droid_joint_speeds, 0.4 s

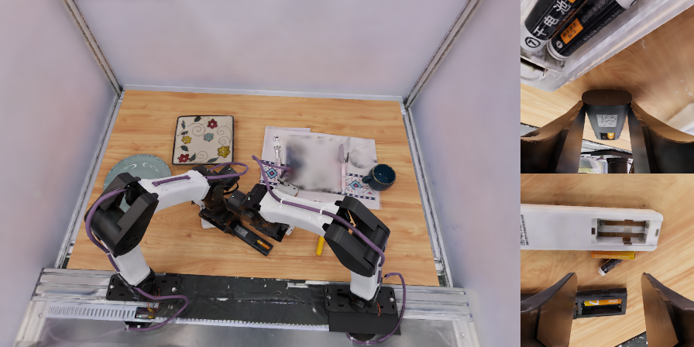R joints 61 108 74 -63 23 91, 182 -54 43, 28 -30 -91, -50 -86 13, 57. L joints -38 103 57 -43 11 -97, 195 66 14, -11 -16 -98, 85 -53 -1, 39. Camera -106 -17 937, 47 1 -88, 4 -100 1

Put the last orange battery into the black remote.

[-0.04, 0.03, -0.06, 0.10, 0.00, -0.04, 0.37, 0.00, 0.00, 0.00, 0.00, 0.00, 0.00, 0.74]
